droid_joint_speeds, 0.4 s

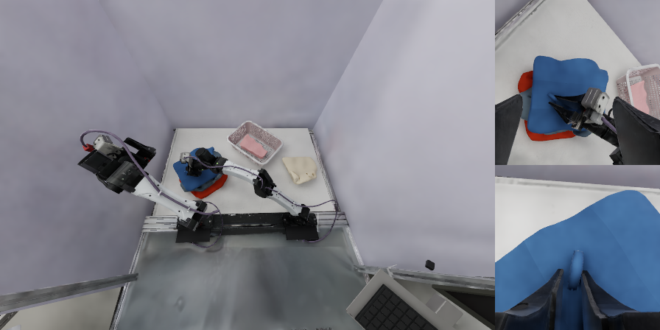R joints 63 154 145 -17 -27 -14, 256 350 144, -5 93 -38, 100 6 3, 16. L joints 65 63 101 -75 42 -9, 187 430 420, 86 27 -44, 48 -71 52, 87. Camera -177 32 955, 51 -4 -86, -3 -100 3

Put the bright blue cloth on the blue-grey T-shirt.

[0.00, 0.00, -0.02, 0.03, -0.01, 0.00, 0.67, 0.00, 0.00, 0.00, 0.00, 0.00, 0.00, 0.01]
